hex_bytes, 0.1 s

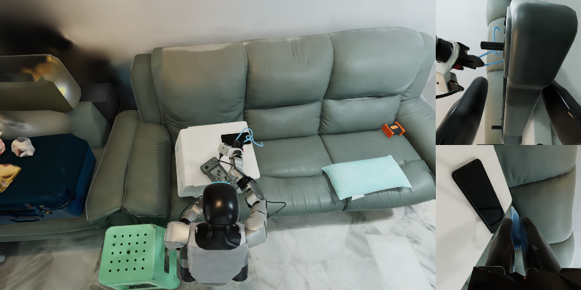R 71 1053 633, 3 43 90, 32 -86 40, 6. L -15 1147 438, 66 2 76, -4 100 1, 56. Camera 1904, -2 86 51, 100 2 0

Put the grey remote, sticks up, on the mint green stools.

800800800800800800FFF8037FE8268008008004B2
